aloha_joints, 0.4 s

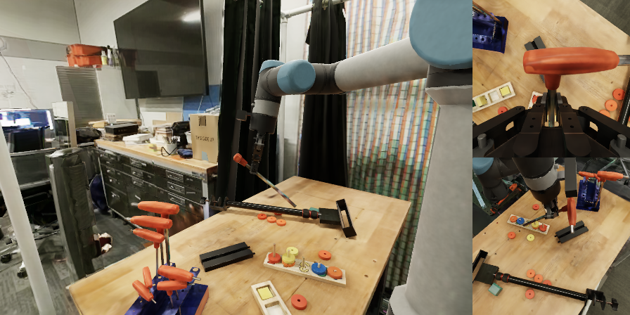R joints -207 -90 95 -93 -77 -66, 515 -50 269, 7 22 -97, 63 -76 -13, 10. Camera 84 462 465, 68 -69 -24, -71 -70 -2
[-3.613, -1.567, 1.656, -1.617, -1.345, -1.156, 0.11]

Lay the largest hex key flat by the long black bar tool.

[-3.659, -1.203, 1.410, -1.543, -1.867, -0.967, 0.00]
